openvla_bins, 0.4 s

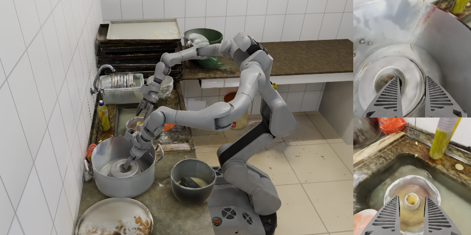R -226 -8 2142, -42 90 13, -69 -41 60, 65. L -243 235 1740, -41 60 69, 49 -49 72, 64. Camera 1254, 0 -83 -56

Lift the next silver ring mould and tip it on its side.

123 146 136 128 128 128 137 129 97 107 128 128 128 136
